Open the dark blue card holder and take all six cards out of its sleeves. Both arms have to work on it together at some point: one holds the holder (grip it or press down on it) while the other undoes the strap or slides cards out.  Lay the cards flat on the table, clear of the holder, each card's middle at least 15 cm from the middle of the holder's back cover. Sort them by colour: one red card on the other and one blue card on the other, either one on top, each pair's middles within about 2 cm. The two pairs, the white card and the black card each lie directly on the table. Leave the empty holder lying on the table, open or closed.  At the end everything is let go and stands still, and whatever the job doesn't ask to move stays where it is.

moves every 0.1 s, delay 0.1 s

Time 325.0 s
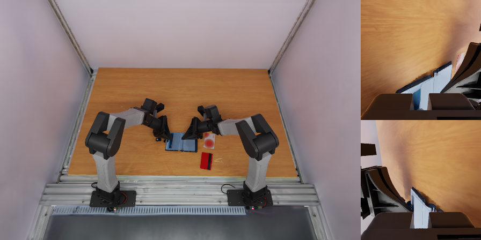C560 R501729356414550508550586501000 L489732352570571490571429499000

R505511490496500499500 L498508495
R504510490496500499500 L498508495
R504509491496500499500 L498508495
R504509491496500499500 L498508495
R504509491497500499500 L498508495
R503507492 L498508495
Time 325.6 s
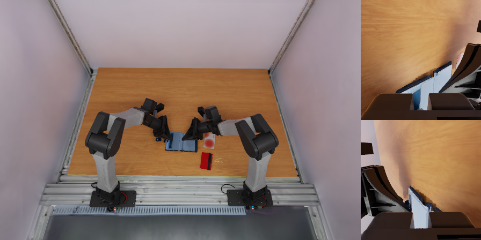C560 R501730355414550507551586500000 L489732352570571490571429499000

R502505494 L498508495
R502505495 L498508495
R501505495 L498508495
R501504495 L498508495
R501504496 L498508495
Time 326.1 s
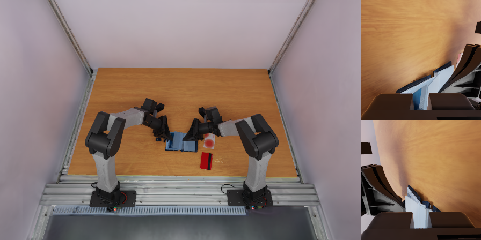C560 R502730354414550507550587499000 L489732352570571490571429499000

R501504496 L498508495
R501504496 L498508495
R501504496 L499507495
R501504496 L501507495
R501504496 L503507495
L504506495
L505506495
L507506495
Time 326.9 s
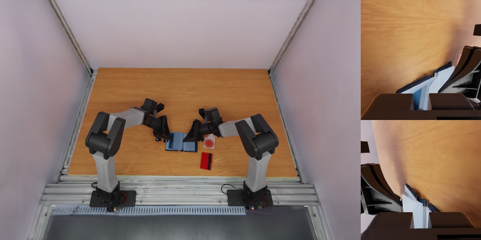C560 R502731353414550507550586497000 L489732352570570490571429500000

L506506495
L504506495
L503506496
L502506496
L502506497
L502506497
L502505497
L502505497
L502501497500502500500
L503497498500502499500
L504496498
L506494498
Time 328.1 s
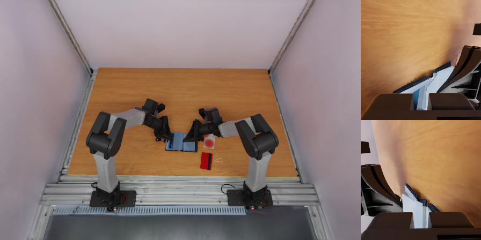C560 R502731353414550507550586498000 L491732352570570489571429500000

L507492498
L506491500
L504491502
L504491503
L504491503
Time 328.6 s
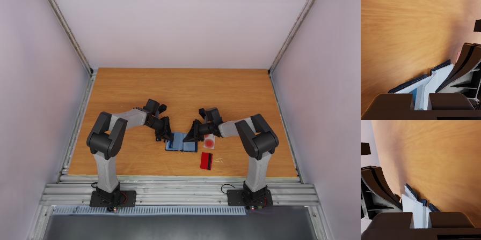C560 R502731353414550507550586498000 L492732351570571487571430500000

L504491503
L504491503
L504491503
L504491503
L503492502
L503493502
